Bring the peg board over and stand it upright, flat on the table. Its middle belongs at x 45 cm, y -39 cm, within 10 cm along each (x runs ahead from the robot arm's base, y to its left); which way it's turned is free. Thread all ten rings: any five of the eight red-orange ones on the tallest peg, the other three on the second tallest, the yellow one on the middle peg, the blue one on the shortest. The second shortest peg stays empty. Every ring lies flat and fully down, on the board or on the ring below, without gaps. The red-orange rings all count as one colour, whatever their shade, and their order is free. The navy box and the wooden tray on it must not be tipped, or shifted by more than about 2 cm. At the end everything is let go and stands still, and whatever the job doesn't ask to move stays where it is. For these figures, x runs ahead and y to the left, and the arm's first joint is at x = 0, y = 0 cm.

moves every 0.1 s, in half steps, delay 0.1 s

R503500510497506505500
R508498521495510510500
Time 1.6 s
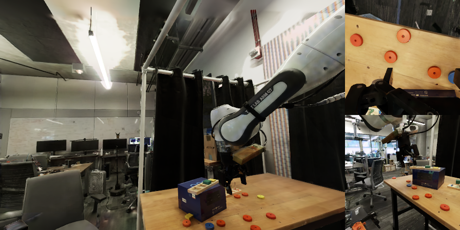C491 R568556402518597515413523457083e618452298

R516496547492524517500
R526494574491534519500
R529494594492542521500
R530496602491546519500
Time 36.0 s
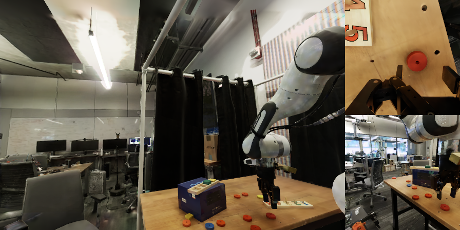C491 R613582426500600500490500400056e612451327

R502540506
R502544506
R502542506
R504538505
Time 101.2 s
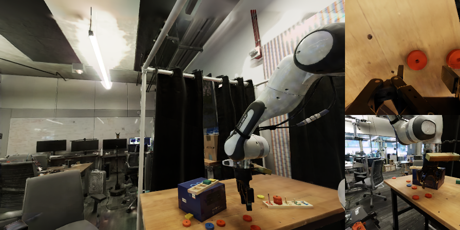C491 R584582424500600499489499401054e609452329

R503538503
R505540503
R507538502
R508532500
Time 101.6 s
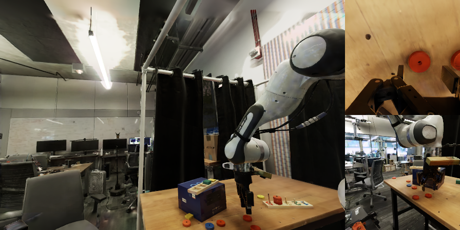C491 R584586424498600499489499401054e610452332

R508528500
R508524498
R508518498
R510516497
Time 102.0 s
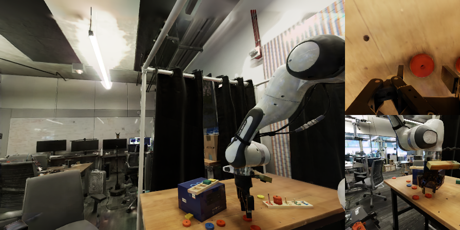C491 R583590425498600499490498401054e610453335

R510518497
R510516497
R509514495
R509510495
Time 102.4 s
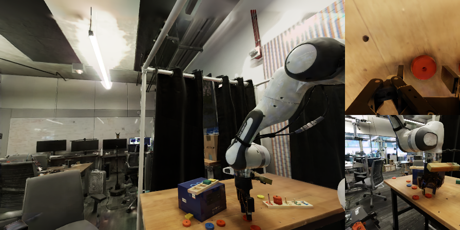C491 R583592425498600499490498400054e610454337

R509506495503502495500
R509504495503502495500
R511504495503502495500
R508504493
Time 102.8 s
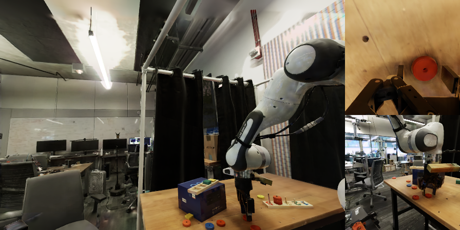C491 R584593425498600499491499400054e610454338

R507502494
R503498497
R501496498
R500496500
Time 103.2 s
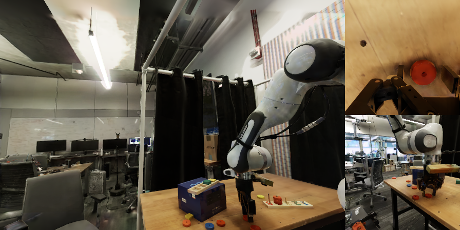C491 R584594424500600499490499401054e610454338

R500496500
R499496498
R499496498
R499496498
R499498498
R499498498
hold
